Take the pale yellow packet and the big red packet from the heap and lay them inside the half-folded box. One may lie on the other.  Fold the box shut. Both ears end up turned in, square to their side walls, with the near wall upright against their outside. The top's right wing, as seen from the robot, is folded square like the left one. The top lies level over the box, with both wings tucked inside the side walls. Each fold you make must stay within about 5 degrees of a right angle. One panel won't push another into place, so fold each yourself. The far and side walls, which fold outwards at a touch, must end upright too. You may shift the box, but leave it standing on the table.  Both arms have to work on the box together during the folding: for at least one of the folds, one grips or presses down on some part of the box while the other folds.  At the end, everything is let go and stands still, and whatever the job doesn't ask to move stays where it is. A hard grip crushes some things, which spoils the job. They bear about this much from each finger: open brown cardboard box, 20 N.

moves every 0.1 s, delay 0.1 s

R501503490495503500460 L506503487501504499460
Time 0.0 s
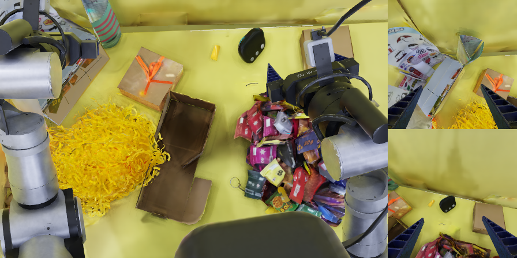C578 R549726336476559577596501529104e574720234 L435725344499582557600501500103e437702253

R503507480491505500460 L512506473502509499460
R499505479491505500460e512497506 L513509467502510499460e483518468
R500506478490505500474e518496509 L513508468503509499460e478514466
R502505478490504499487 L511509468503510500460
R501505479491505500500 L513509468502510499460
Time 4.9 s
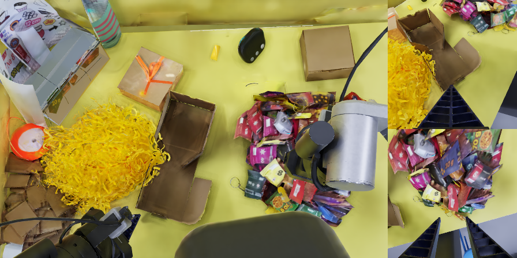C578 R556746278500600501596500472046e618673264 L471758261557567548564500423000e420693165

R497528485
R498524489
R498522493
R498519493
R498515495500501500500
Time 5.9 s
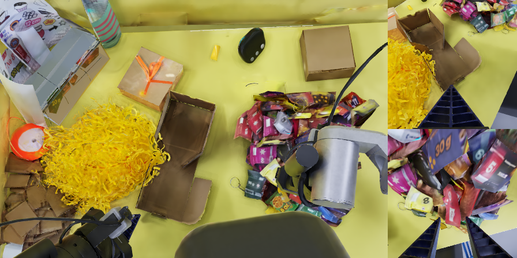C578 R555764273500600501595500470046e616683260 L471758261557567548564500423000e420693165

R499506499
R499506499
R498506499
R498503499
R498501499
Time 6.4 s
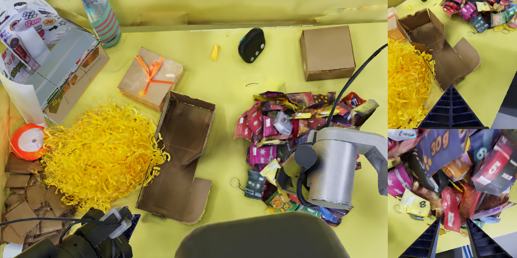C578 R555767273501600501595499470046e616684259 L471758261557567548564500423000e420693165

R498501499
R498500499
hold
R499500500499499501469
R499500500499499501469
R499500501501500501482
R500500501501500500487
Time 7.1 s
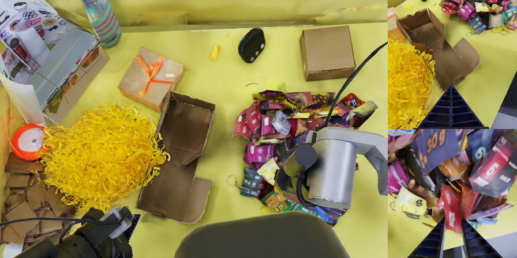C578 R555768272500600500596500471028e616684259 L471758261557567548564500423000e420693165

R500499501500500500487
R500499501500500500487
R498476502
R497453503
R484464513
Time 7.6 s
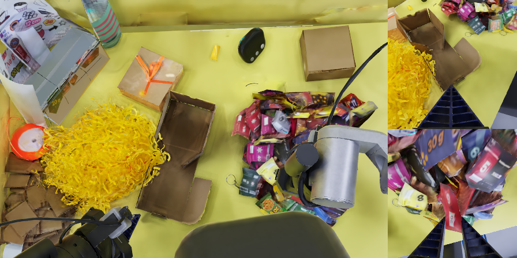C578 R555761272500600499596500471028e615683261 L471758261557567548564500423000e420693165

R475485518
R470492518
R471497518
R471501517e471499526
R471503517e471495525
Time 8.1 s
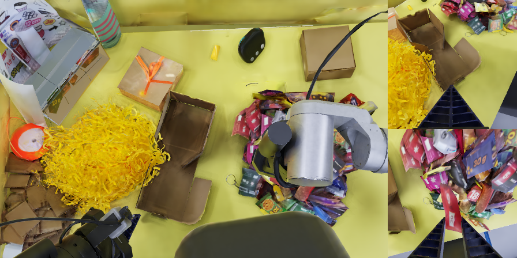C578 R541753281499600501596501471028e604684272 L471758261557567548564500423000e420693165

R482502512
R482503511
R476504515
R470503518e469494518
R482502511e481490514
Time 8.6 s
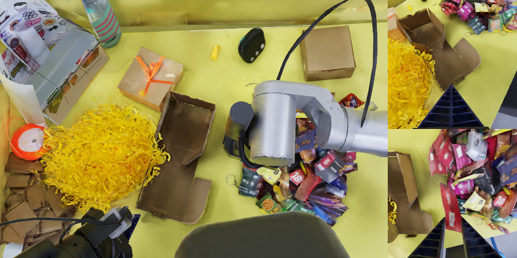C578 R527754289499600500596501471028e591684280 L471758261557567548564500423000e420693165

R483502512
R476504515
R470503518
R482503511
R482503511
